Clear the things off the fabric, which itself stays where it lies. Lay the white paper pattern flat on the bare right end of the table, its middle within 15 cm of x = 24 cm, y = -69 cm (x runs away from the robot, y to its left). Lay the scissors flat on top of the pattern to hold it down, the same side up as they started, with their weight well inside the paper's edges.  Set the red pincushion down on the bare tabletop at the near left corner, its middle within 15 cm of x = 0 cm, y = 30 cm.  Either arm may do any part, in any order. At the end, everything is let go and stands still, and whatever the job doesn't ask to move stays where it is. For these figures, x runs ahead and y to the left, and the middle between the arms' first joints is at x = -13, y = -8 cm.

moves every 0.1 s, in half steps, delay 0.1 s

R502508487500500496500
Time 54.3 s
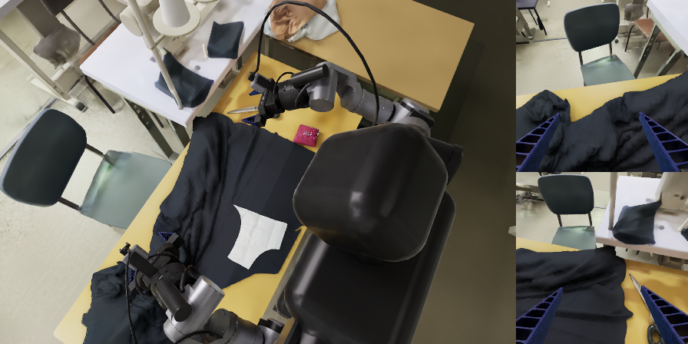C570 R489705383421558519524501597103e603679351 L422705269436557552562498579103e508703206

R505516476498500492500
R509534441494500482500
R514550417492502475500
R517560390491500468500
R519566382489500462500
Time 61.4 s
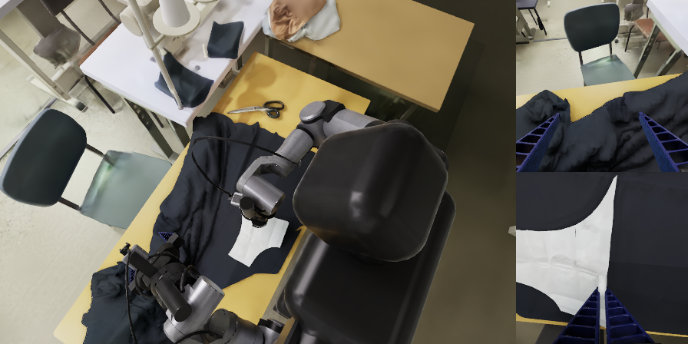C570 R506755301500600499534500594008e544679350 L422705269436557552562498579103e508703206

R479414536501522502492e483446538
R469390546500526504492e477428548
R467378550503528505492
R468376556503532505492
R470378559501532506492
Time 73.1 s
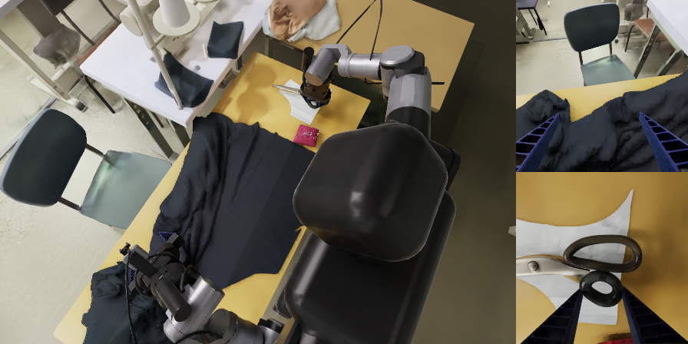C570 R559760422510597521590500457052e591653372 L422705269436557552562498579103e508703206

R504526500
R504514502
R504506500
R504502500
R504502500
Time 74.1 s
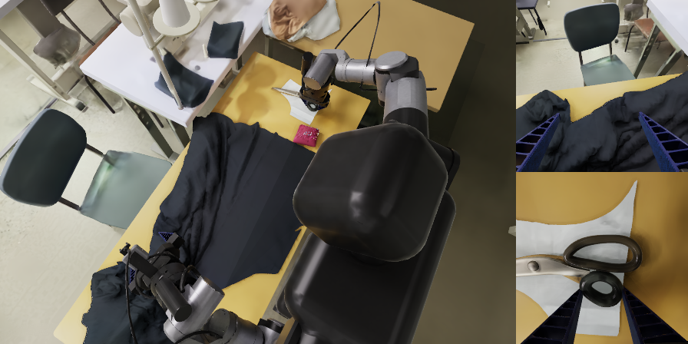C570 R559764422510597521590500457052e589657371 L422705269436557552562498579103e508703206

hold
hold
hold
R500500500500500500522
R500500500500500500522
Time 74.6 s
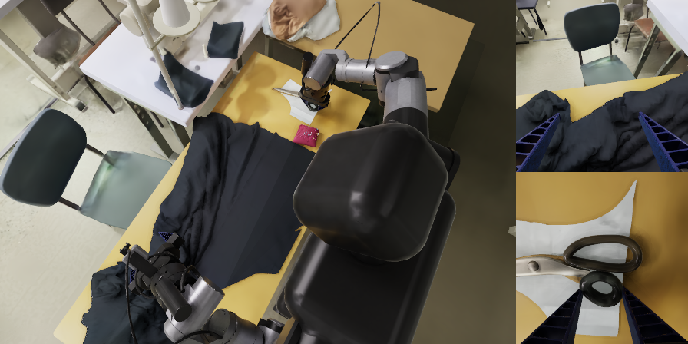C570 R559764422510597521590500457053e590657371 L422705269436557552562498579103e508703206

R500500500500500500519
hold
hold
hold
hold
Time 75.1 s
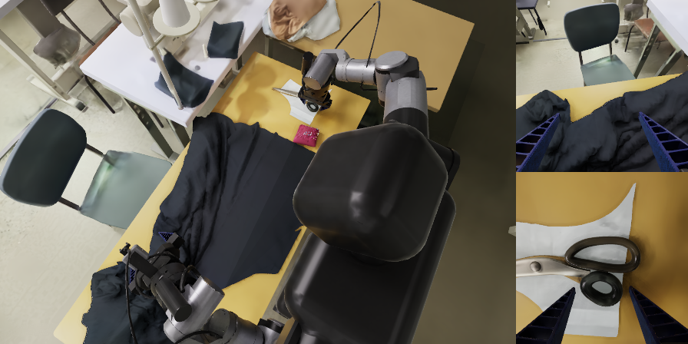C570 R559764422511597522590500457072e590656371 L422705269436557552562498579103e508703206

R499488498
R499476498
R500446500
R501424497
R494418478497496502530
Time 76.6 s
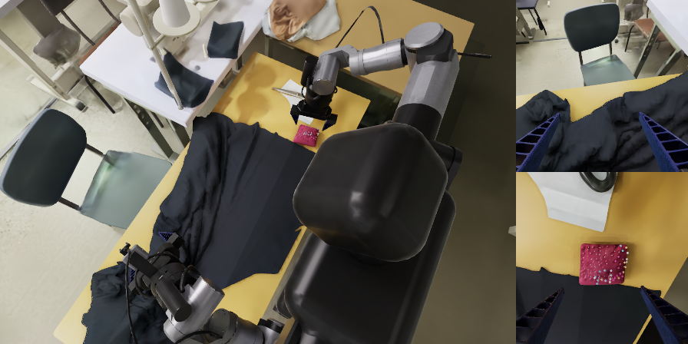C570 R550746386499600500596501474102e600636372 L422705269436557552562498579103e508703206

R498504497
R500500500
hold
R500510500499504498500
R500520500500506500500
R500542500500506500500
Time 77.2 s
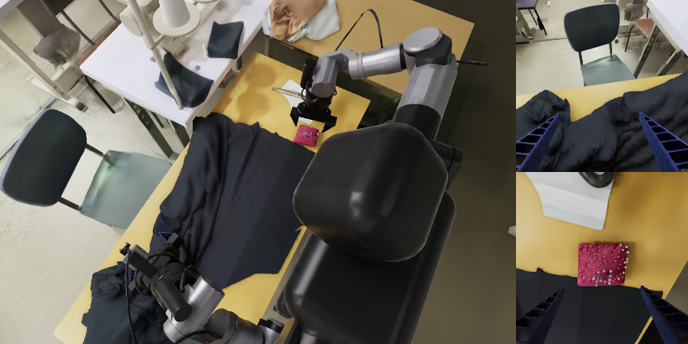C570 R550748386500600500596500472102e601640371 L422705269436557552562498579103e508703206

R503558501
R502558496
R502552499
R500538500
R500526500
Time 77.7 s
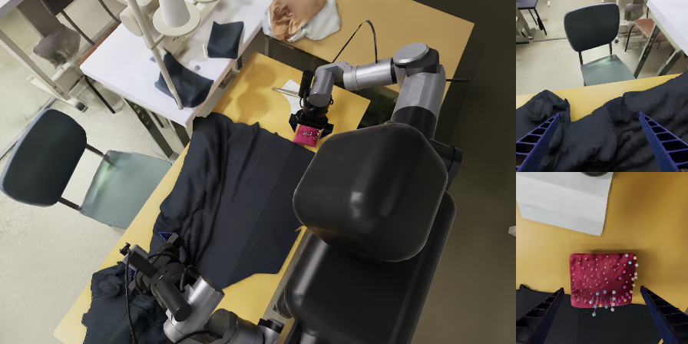C570 R550760386500600500596500470102e600649370 L422705269436557552562498579103e508703206

R499516503
R500514500
R500508500500502500460
R500504500500502500460
R500502500500500500460
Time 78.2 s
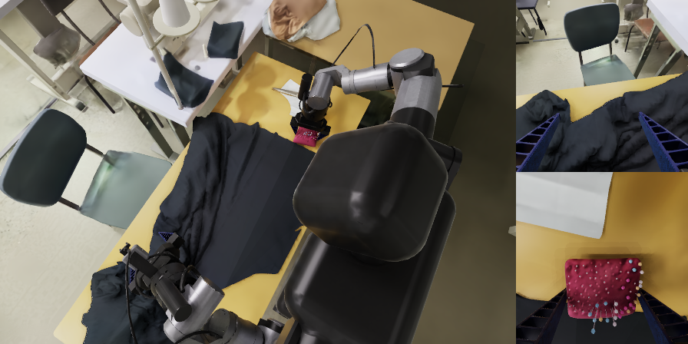C570 R550764386500600500595500470085e599653370 L422705269436557552562498579103e508703206

R500502500500500500460
R500502500500500500460
R500502500500500500460
R500490500
R500480500
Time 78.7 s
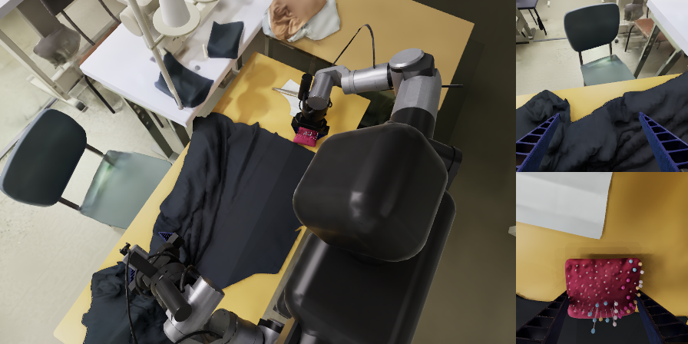C570 R550764386500600500595500469080e599652370 L422705269436557552562498579103e508703206

R503460501
R502450499
R500458500
R499474498
R502488499
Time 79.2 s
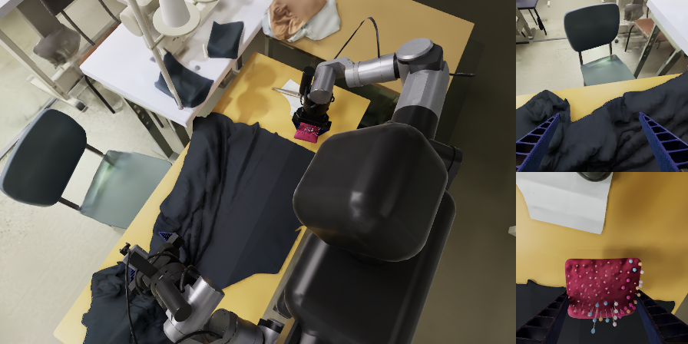C570 R550756386499600500595501470080e600646371 L422705269436557552562498579103e508703206

R502494499
hold
hold
hold
R495494491
R488490479
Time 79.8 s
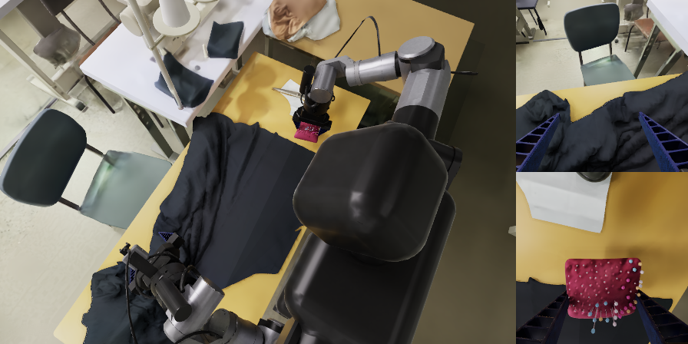C570 R550755385500600500595500469080e600645371 L422705269436557552562498579103e508703206

R471482454
R456474433
R441474407498494501490
R433478393498494501490
R427486383498494501490
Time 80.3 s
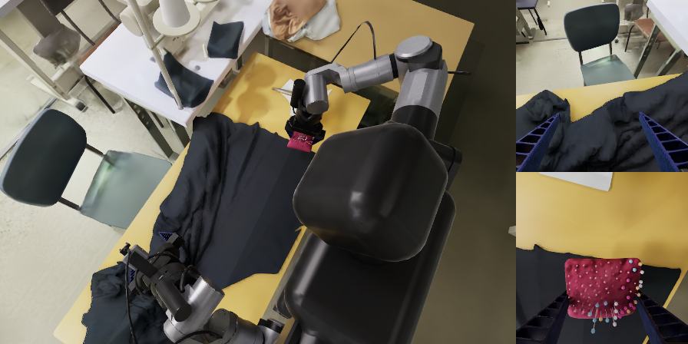C570 R541750370500600500595500469080e597647372 L422705269436557552562498579103e508703206

R428490385
R427494383
R428496385e430588479
R428498385498494501490e421588468
R428498385
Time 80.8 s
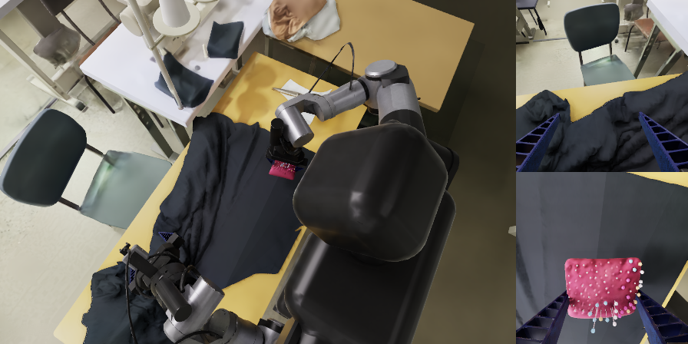C570 R522748342500600500596500471080e582664368 L422705269436557552562498579103e508703206

R430498388
R430498388
R431500390500496500490
R432500392
R434508395e397514440
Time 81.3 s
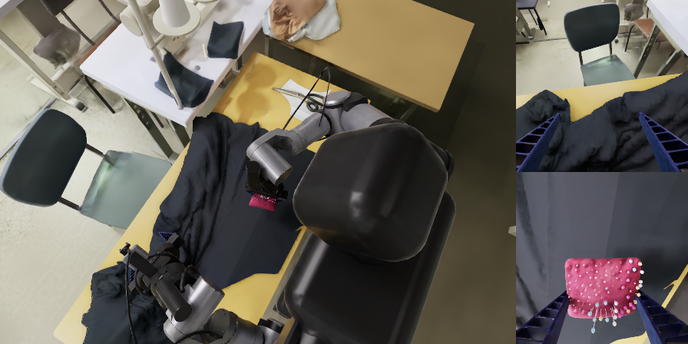C570 R504748313500600499596500472080e557680356 L422705269436557552562498579103e508703206

R435518397500496500490e404504436
R451540424
R466558446
R485558479
R496548489
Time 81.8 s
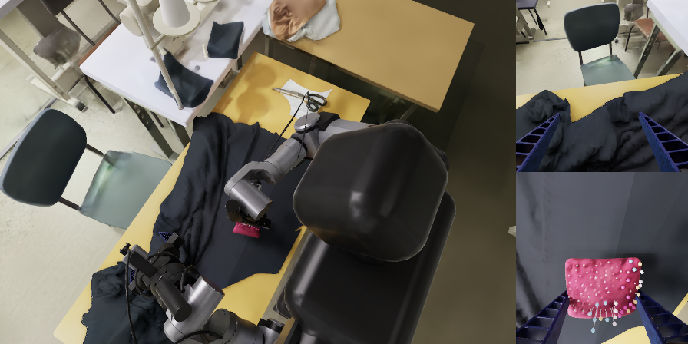C570 R491756293499600499597500474080e540683342 L422705269436557552562498579103e508703206

R501534502
R502524496e497498499
R501512497e495496503
R501504502
hold
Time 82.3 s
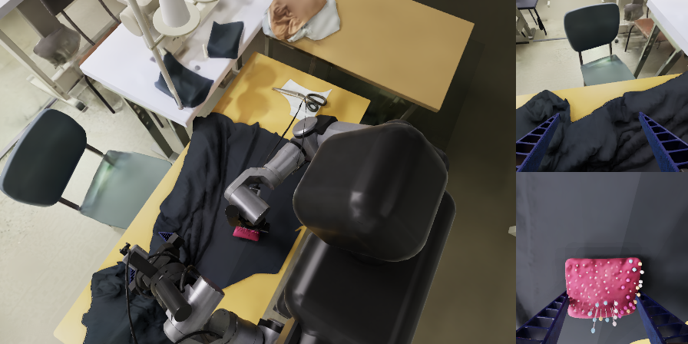C570 R491763292500600499597500474080e540684340 L422705269436557552562498579103e508703206

hold
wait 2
R501500502500500500524
R500500500500500500524
R500500500500500500520
hold
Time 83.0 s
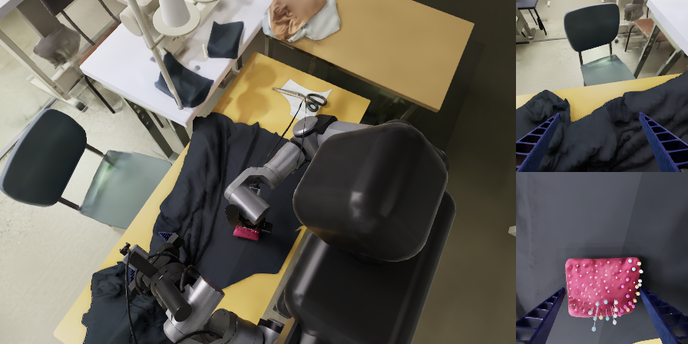C570 R491763292500600499597500474101e540684340 L422705269436557552562498579103e508703206

hold
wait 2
R499488498
R500474500
R498440501 Le481492465
R498414504 Le477490453
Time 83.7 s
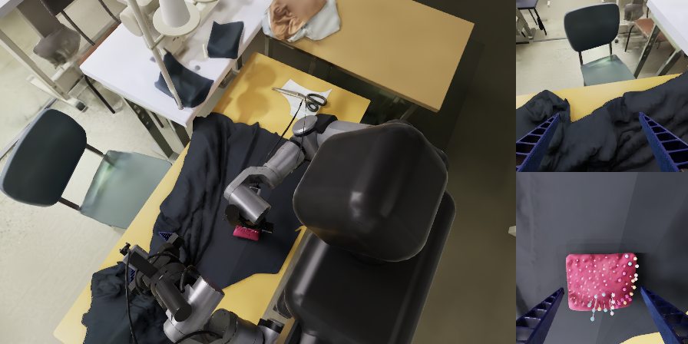C570 R492759292501600499597499474103e539683341 L422705269436557551561498579103e508703205

R498406517502500503500 L512508505496506500500
R504410535504500502500 L522512510494510497500
R518434573507500500500e504442565 L550526517487522494500e476484451
R525452601509500499500e520432581 L567534523481532495500e469480444
R532476625514500496500 L589552529473540493500
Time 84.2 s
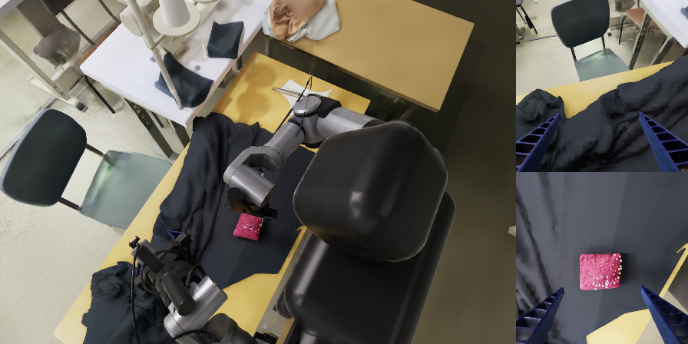C570 R495739302501600502596500474103e539673351 L428708272443562554570502571103e503701198

R534488621512498497500 L604560534468546489500
R536494625512500497500 L609560536468548489500
R538496624512502497500e564446557 L606560535468548489500
R536496625512502497500e563442551 L610564533467548487500
R538496628512500497500 L606564530466548490500e439480519
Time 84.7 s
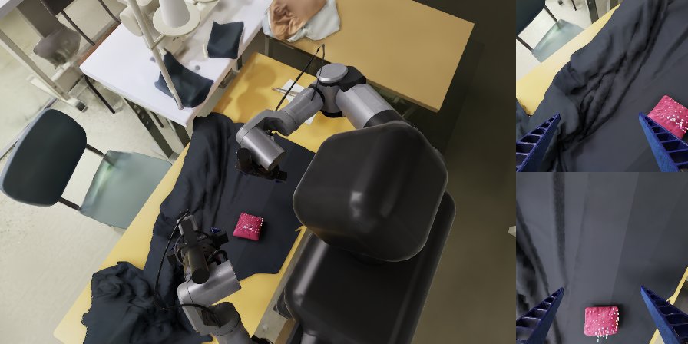C570 R504737334504599514597500474103e553661367 L455722281473580553594510533103e497699198

R537498618510500497500 L607564528466548490500e436478529
R535496611510502497500 L604566522464546491500
R527496589511502498500 L596564520467542491500
R521498571508502498500 L586564516467538491500e457480558
R514500547 L564558506474528495500e455474543
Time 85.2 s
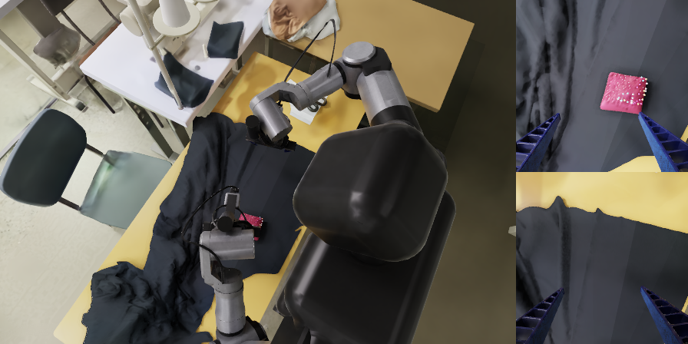C570 R512736361506597523597500475103e566651374 L483736291500594535599505487103e487696210

R511498535504502500500 L540552502480520498500
R505500516 L520544491486508496500
R501500506 L505536488492500498500e472482496
L494526482494496501500e471482489
L489516481495496503500
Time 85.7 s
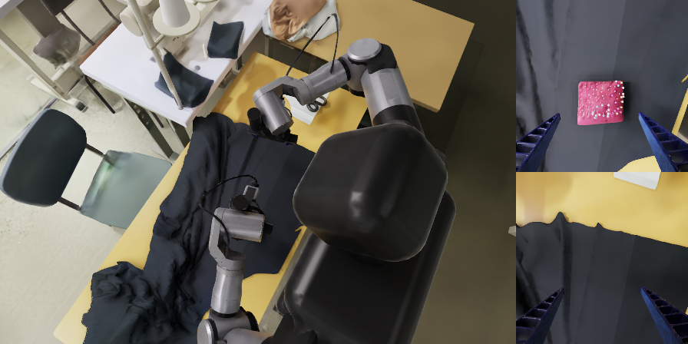C570 R514736367506597525597500474103e568649375 L492744295508596525596500471103e482693218

L490512483496494500500
L488512484496492500500
L490512483496492500500
L490510483496494500500
L495508487
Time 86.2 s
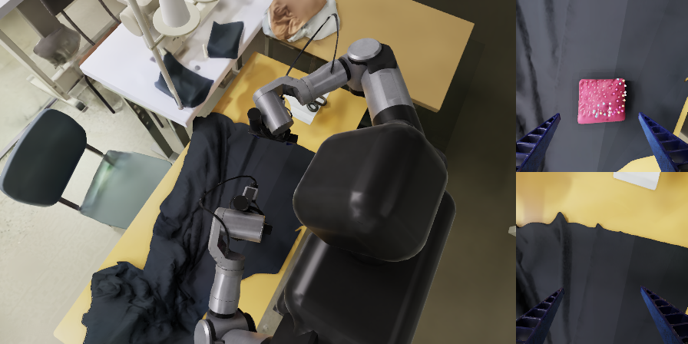C570 R514736367506597525597500474103e568650375 L491745294507597524596500473103e480692218

L498504492
L498502497
hold
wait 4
L504510500
L509520499500498500500
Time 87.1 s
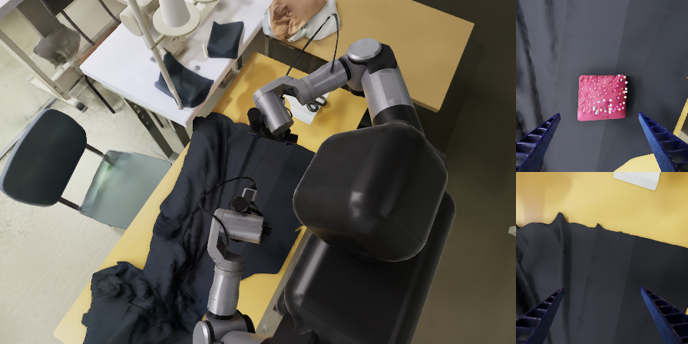C570 R514736367506597525597500474103e568649375 L491746293507597523596499473103e480692217

L509542499
L509558499e502502492
L505560497e500500493
L498554497
L497540499
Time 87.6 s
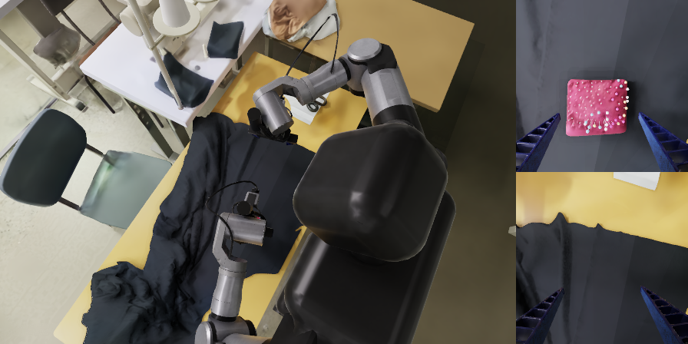C570 R514736367506597525597500474103e568649375 L493758293507597524597499475103e481692215

L501528497
L500518500
L500516500
L500508500501498502460
L500502500499498503460
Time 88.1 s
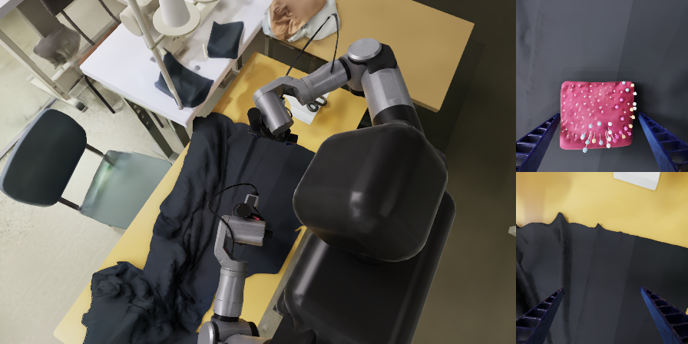C570 R514736367506597525597500474103e568649375 L493764292507597523597499475097e482693214

L503500501500500500460
L501500502500502500460
L499500503500502500460
L500500500500500500460
L500488500
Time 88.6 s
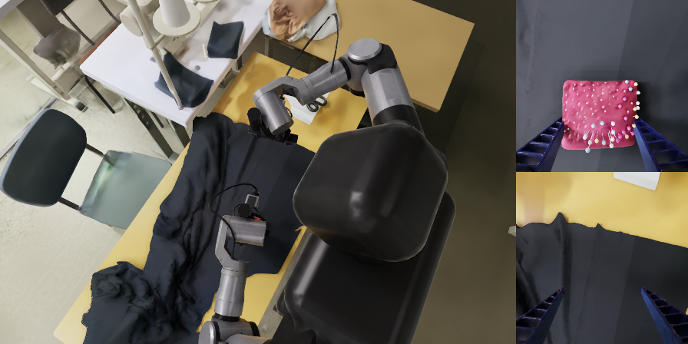C570 R514736367506597525597500474103e568649375 L493764292506597523597500475080e483694215

L500478500
L499460503
L499450503
L499458505
L498472504
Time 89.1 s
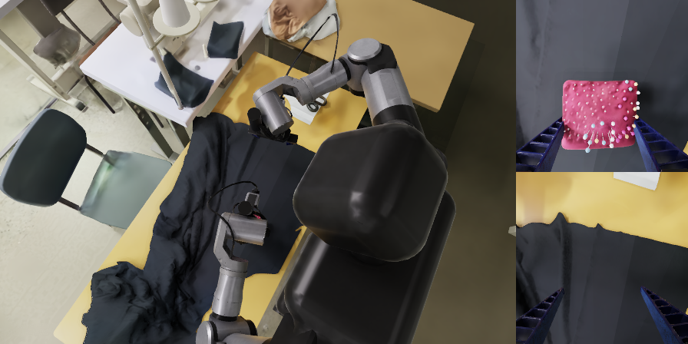C570 R514736367506597525597500474103e568649375 L493756292506597523597500475080e481693215

L498486501
L498494501e490492499
Le491494501
hold
hold
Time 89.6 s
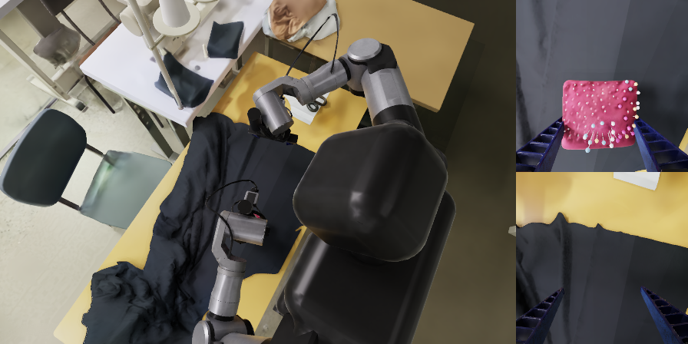C570 R514736367506597525597500474103e568649375 L493754292506597523597500476080e479691215

hold
L499496487
L498494473500498500490
L491488438500494500490
L486480413500490500490
L483482385500488500490
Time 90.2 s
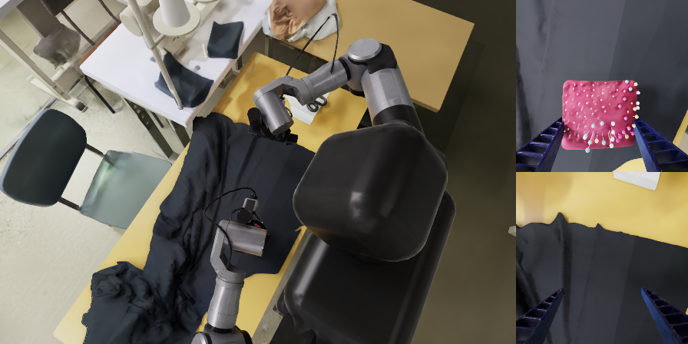C570 R514736367506597525597500474103e568649375 L491752284505597523598500478080e479690206

L484482375502488499490e495454366
L484490366499488498490e505438358
L481492370500488500490
L484498366500488500490
L483498364500488500490
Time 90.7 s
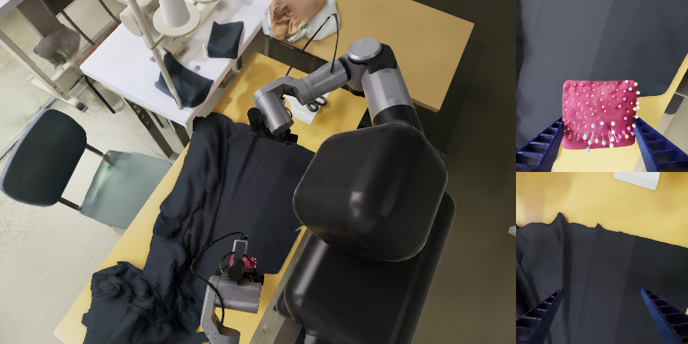C570 R514736367506597525597500474103e568649375 L486749251503597524599500489080e480675174

L484506366499488498490
L482512367497488499490
L485536393497490499490
L490558416498492501490e532472476
L492560451e531514489
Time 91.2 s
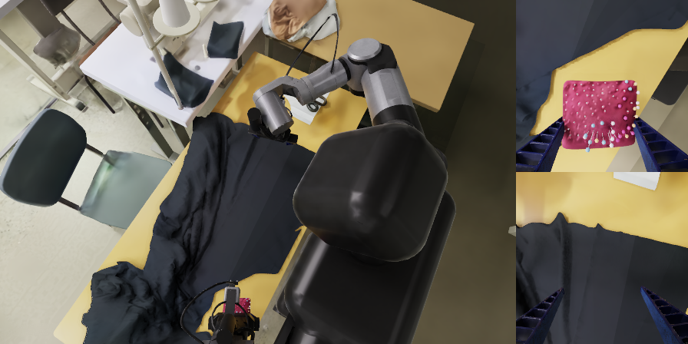C570 R514736367506597525597500474103e568649375 L482754221501597525600499498080e487649153

L495554475
L495536496
L495524496
L496512498
L497506499
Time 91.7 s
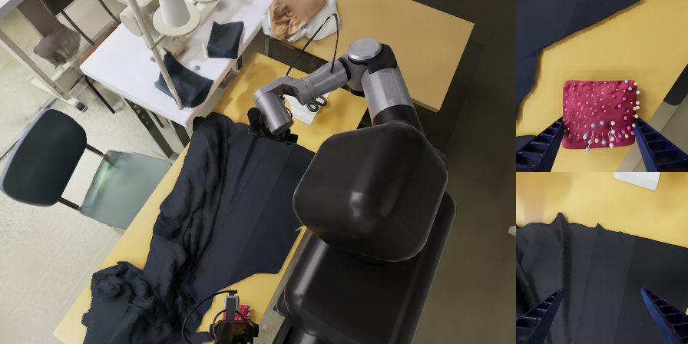C570 R514736367506597525597500474103e568649375 L482764217501597525600499500080e492653152

L496502500
hold
L498500497
hold
hold
L499500498498500501524
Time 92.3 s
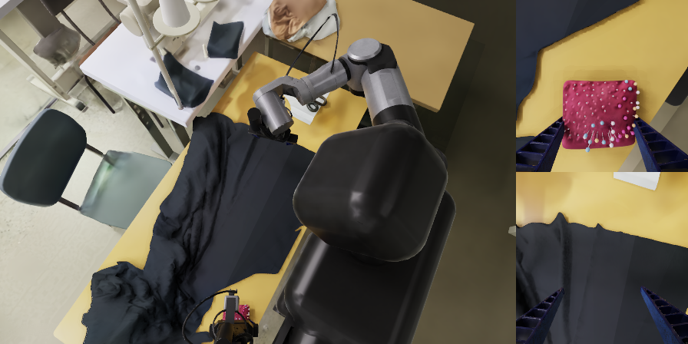C570 R514736367506597525597500474103e568649375 L482764217500597525600500500080e492654152

L499500498498500501524
L501500502500498500520
hold
hold
hold
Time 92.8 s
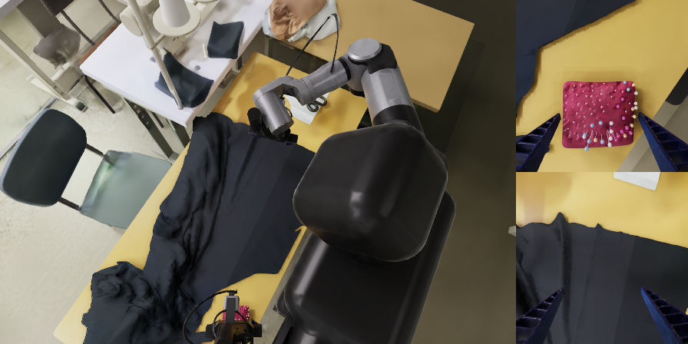C570 R514736367506597525597500474103e568649375 L482764217500597524600500500102e492653152

hold
L500484500
L500468500
L500434500
L502406499
L501404502
L502414503
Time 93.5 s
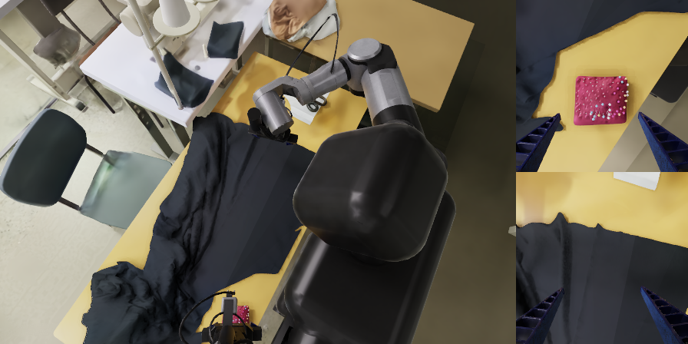C570 R514736367506597525597500474103e568649375 L481752216499597524600501501102e488642151

L504440502
L505464501
L504484500
L500494500
hold
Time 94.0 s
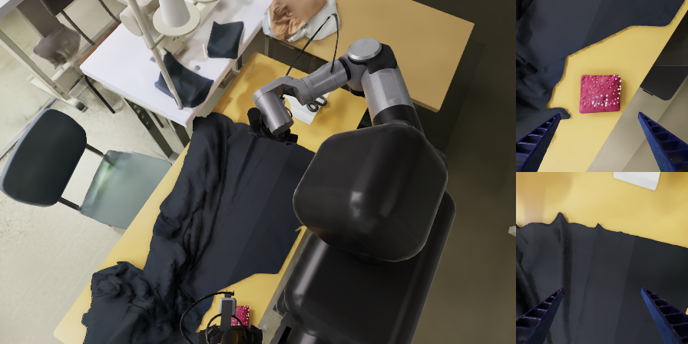C570 R514736367506597525597500474103e568649375 L481738217500597524600500500102e480621157

hold
hold
hold
hold
hold
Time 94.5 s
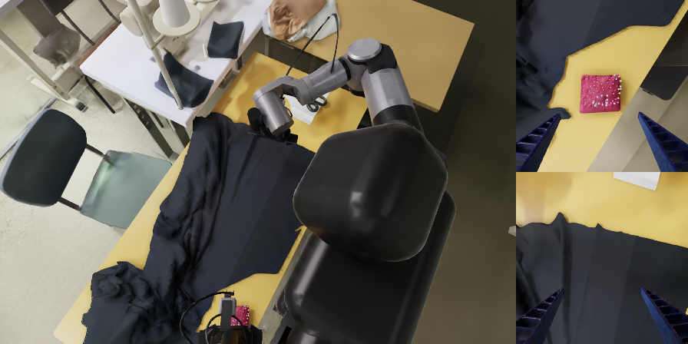C570 R514736367506597525597500474103e568649375 L481738217500597524600500500102e480621157

hold
hold
hold
hold
hold
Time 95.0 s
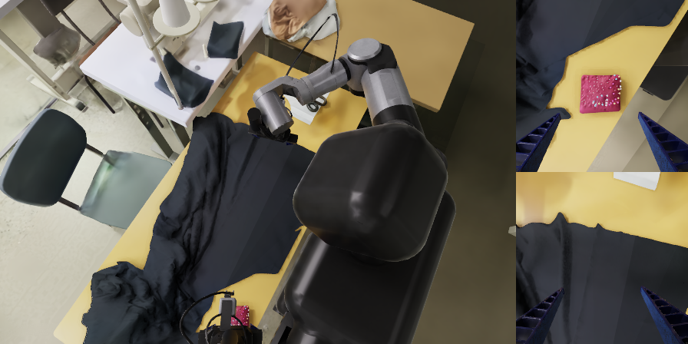C570 R514736367506597525597500474103e568649375 L481738217500597524600500500102e480621157

hold
hold
hold
hold
hold
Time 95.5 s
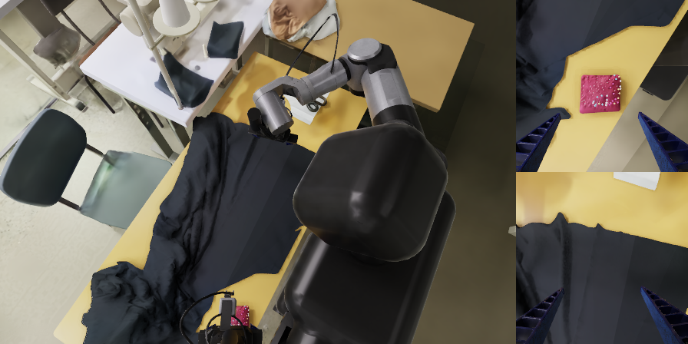C570 R514736367506597525597500474103e568649375 L481738217500597524600500500102e480621157

done
